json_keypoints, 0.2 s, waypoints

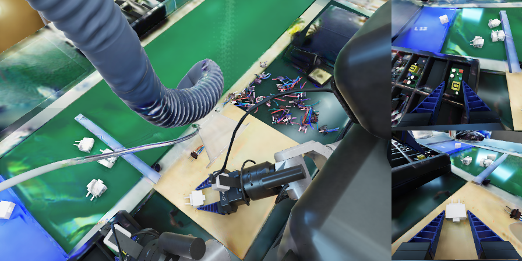R 285 71 23, 59 62 -51, 73 -68 1, 56. L 327 307 87, 68 23 -69, 25 -97 -8, 46. Camera 117 275 844, 34 -39 -86, -75 -66 0
{"right": {"points": [214.1, -4.2, 83.8, 257.2, 96.9, 22.4, 312.9, 44.7, 23.0]}, "left": {"points": [245.5, 279.4, 170.8, 335.5, 275.3, 84.9, 319.0, 339.1, 90.0]}}

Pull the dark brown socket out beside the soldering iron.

{"right": {"points": [209.4, -8.6, 89.6, 252.2, 92.8, 28.2, 308.3, 40.2, 28.6]}, "left": {"points": [244.6, 279.1, 176.6, 334.1, 275.4, 90.4, 317.8, 338.5, 95.5]}}
